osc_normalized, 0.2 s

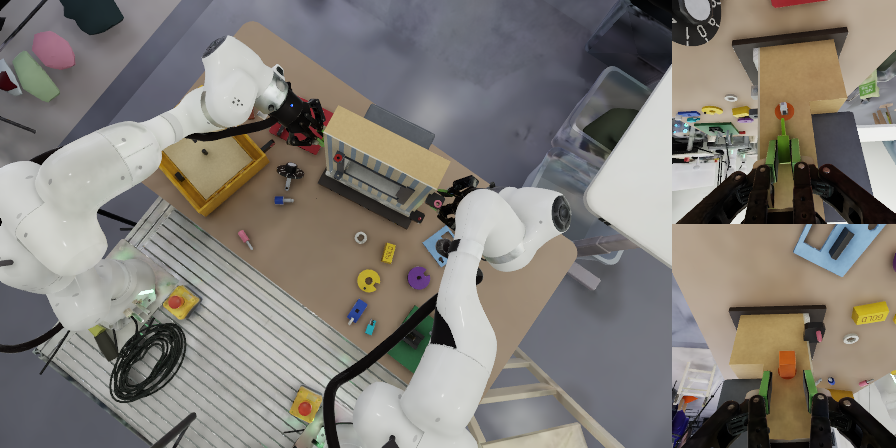R 684 -192 160, -8 52 -85, -99 -16 0, 32. L 633 134 183, 10 -71 -70, 99 15 -1, 12. Camera 361 -111 1267, 11 8 -99, 59 -81 0

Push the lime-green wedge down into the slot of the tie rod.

[0.000, 0.000, 0.000, 0.000, 0.000, 0.000, 0.20, -0.001, -0.001, -0.007, 0.000, 0.000, 0.000, 1.00]
